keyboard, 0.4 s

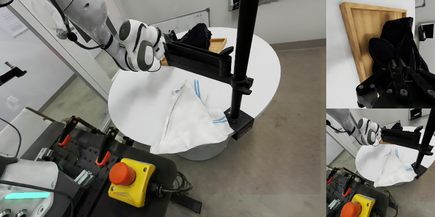R -40 366 704, 45 67 59, 43 -74 51, 9. Camera 451, -25 74 62, 95 32 0

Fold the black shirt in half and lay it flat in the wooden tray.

> a5 f3 s8 k1 j1 x9
